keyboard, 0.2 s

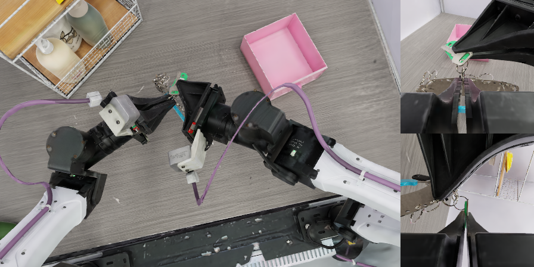R -38 538 186, -86 33 38, -26 -94 22, 4. L -66 566 169, 81 -3 58, 58 -1 -81, 2. Camera 764, 0 98 18, 100 0 0

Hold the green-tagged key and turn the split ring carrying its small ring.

R> x4 L> x2
